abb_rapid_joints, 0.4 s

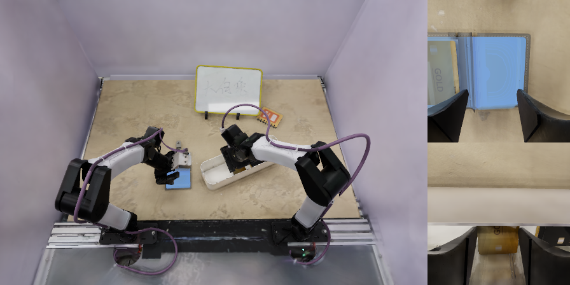R joints 41 98 58 -30 7 16, 256 -95 31, 32 12 -94, 41 -91 2, 54. L joints -18 85 43 -37 32 65, 217 166 33, -3 -56 -83, -100 -4 6, 63. Camera -159 13 957, 49 -1 -87, -1 -100 1
T_ROB_R: MoveAbsJ [41.3,97.7,57.8,-30.4,7.4,15.9], vmax, fine, tool0;
T_ROB_R: g_MoveTo 53.6;
T_ROB_L: MoveAbsJ [-18.3,85.1,42.9,-36.8,32.0,65.3], vmax, fine, tool0;
T_ROB_L: g_MoveTo 63.3;

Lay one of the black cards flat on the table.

T_ROB_R: MoveAbsJ [43.5,98.1,60.7,-32.4,9.8,18.5], vmax, fine, tool0;
T_ROB_R: g_MoveTo 49.0;
T_ROB_L: g_MoveTo 63.8;
